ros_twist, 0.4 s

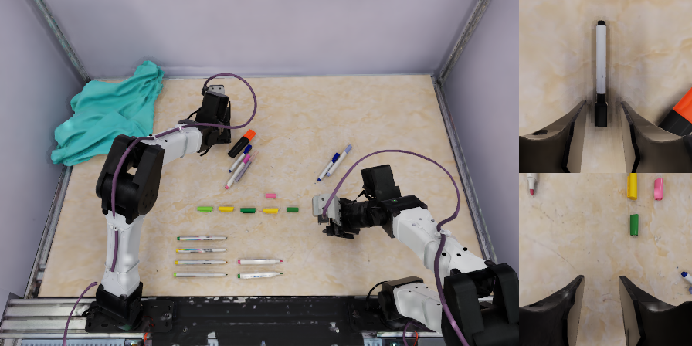R 206 -162 73, 15 76 -64, 97 -1 22, 38. L 514 122 22, 71 0 -71, 0 -100 0, 32. Camera -156 -26 969, 49 2 -87, 0 -100 -3

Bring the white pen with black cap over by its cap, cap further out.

right_twist: {linear: {x: 0.000, y: 0.000, z: 0.000}, angular: {x: 0.00, y: 0.00, z: 0.00}}
right_gripper: {position: 0.038}
left_twist: {linear: {x: 0.001, y: -0.001, z: 0.000}, angular: {x: 0.00, y: -0.01, z: 0.00}}
left_gripper: {position: 0.033}
